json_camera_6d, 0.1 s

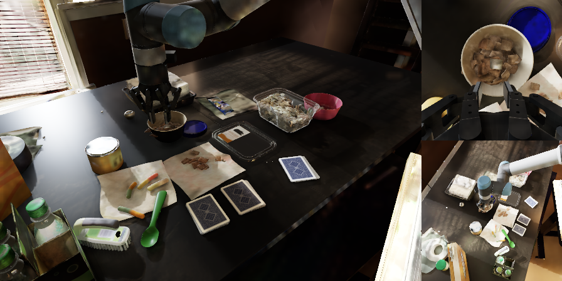R -139 -65 748, 3 82 58, 99 4 -11, 31. Camera 473, -3 -81 -58
{"arm": {"position": [-0.139, -0.065, 0.748], "rotation": [0.117, -0.575, 0.810, 0.993, 0.041, -0.115], "gripper": 0.031}}

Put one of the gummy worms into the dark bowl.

{"arm": {"position": [-0.168, -0.016, 0.659], "rotation": [0.065, -0.576, 0.815, 0.997, 0.010, -0.072], "gripper": 0.021}}
